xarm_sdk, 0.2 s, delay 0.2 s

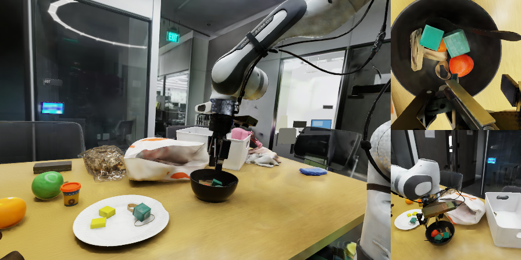R 427 -52 120, -2 12 -99, -80 59 9, 58. Camera 91 481 320, 62 -77 -13, -77 -63 7
arm.set_servo_cartesian([426.5, -52.0, 120.0, 175.0, 4.7, -126.8])
arm.set_gripper_position(555)

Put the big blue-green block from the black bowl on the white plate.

arm.set_servo_cartesian([441.3, -75.8, 120.2, 178.6, 5.3, -115.6])
arm.set_gripper_position(559)
